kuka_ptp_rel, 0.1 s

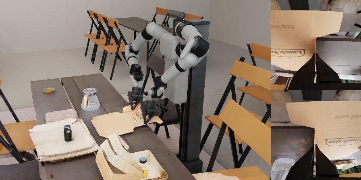R joints -32 47 -76 -133 -76 -11 -77, 270 7 47, 23 7 -97, -2 100 7, 1. L joints -68 72 -106 -121 -72 -13 -35, 264 205 43, 23 -4 -97, -2 100 -5, 1. Camera 871 1701 821, -32 -88 -34, -94 34 0

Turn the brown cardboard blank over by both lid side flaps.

R: PTP_REL {A1 -1.35, A2 2.16, A3 2.93, A4 -1.23, A5 6.91, A6 -1.59, A7 1.42}
R: GRIP(0.0)
L: PTP_REL {A1 -2.07, A2 1.34, A3 2.19, A4 1.10, A5 4.83, A6 -6.36, A7 1.92}
L: GRIP(0.0)
